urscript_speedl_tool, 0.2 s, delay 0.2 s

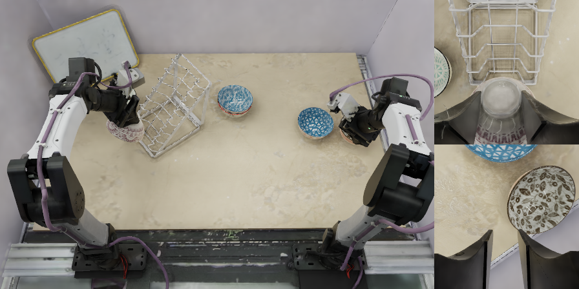R 433 852 504, -15 92 36, 57 -22 79, 30. L -244 791 542, 54 72 44, 64 -1 -77, 48. Camera 963, 1 87 48, 100 -1 0

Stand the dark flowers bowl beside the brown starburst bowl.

speedl(in_tool([-0.022, 0.005, 0.113, 0.00, 0.00, 0.00]), a=5) # right
rq_move(165) # right
speedl(in_tool([-0.056, 0.014, 0.075, 0.00, -0.03, -0.01]), a=5) # left
rq_move(240) # left
